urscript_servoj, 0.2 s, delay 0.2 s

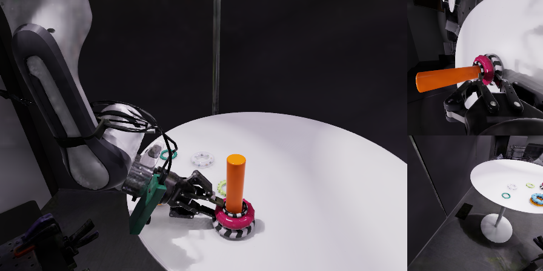R joints 0 21 -10 -145 -142 133 85, 496 -198 51, 62 -61 -49, -36 34 -87, 37. Camera 189 -489 481, 60 63 -48, 72 -70 -2
servoj([-0.0086, 0.3717, -0.1829, -2.5299, -2.4812, 2.3177, 1.4891])
rq_move(147)

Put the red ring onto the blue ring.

servoj([-0.0237, 0.3793, -0.1924, -2.5175, -2.5184, 2.3654, 1.5029])
rq_move(149)
